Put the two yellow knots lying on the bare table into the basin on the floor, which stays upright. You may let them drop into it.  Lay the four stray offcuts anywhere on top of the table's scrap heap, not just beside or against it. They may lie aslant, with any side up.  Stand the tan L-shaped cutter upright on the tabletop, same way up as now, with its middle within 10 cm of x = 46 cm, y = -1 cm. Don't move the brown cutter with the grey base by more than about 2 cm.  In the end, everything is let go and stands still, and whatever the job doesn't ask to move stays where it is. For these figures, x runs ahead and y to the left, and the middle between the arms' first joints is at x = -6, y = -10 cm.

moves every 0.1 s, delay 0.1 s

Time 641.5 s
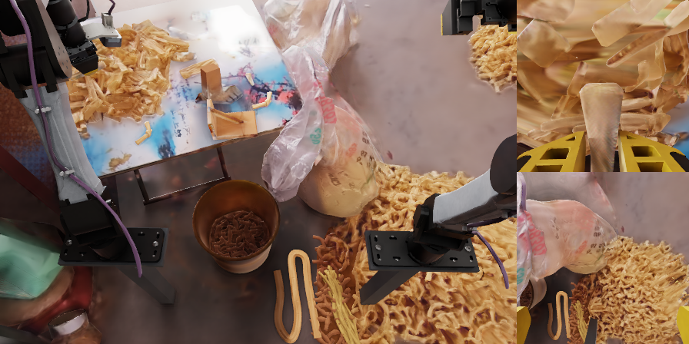C559 R590603381503587550600497499093 L393661421499600499553499415017

L505504505496507500490
L505504499497504500490
L505505496497503500490
L505507496497502499490
L504510496497502499490
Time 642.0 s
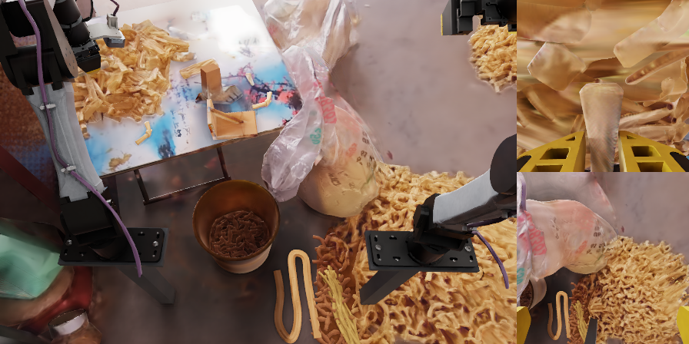C559 R590603381503587550600497499093 L393664422499600497550497413017

L504510498
L504511500
L503508502
L503505503
L503504502
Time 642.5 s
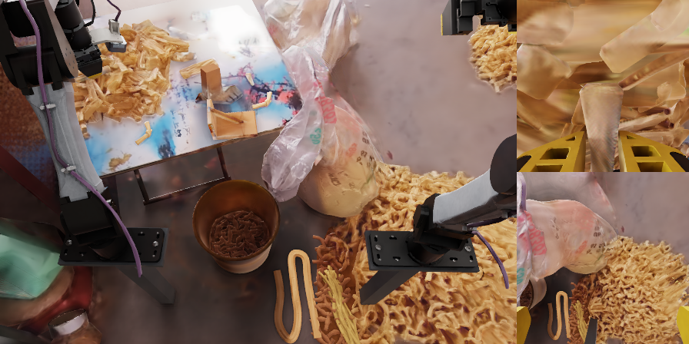C559 R590603381503587550600497499093 L393666421500600495549496413017

L503504502
L503504501
L503504501
L503503501
L502501500
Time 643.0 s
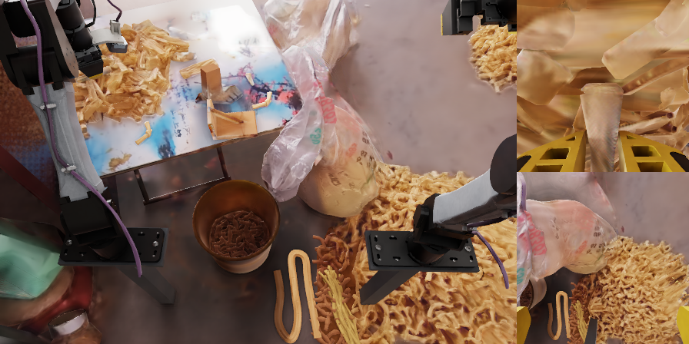C559 R590603381503587550600497499093 L394666422500600495548496413017

L501501500
hold
hold
L499500500500500500540
L499500500500500500540
